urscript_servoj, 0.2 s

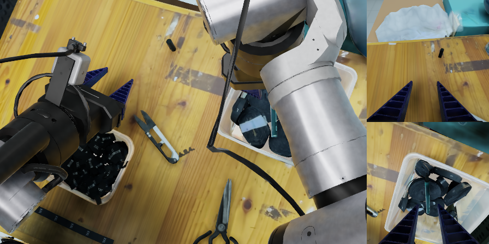R joints -63 -11 36 -56 -40 95 -69, 414 -59 74, -1 0 -100, 35 -94 0, 36. L joints 14 20 -20 -117 -9 41 65, 368 188 56, 79 -9 -61, -12 -99 0, 47. Camera 202 -152 857, 16 25 -96, 35 -92 -18
servoj([-1.1019, -0.1920, 0.6310, -0.9754, -0.7046, 1.6529, -1.2099]) # right
rq_move(166) # right
servoj([0.2425, 0.3459, -0.3539, -2.0398, -0.1573, 0.7077, 1.1357]) # left
rq_move(138) # left

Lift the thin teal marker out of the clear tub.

servoj([-1.0653, -0.2094, 0.6400, -1.0398, -0.6892, 1.6354, -1.1883]) # right
rq_move(198) # right
servoj([0.1876, 0.3724, -0.3679, -2.0058, -0.1138, 0.7073, 1.1492]) # left
rq_move(151) # left
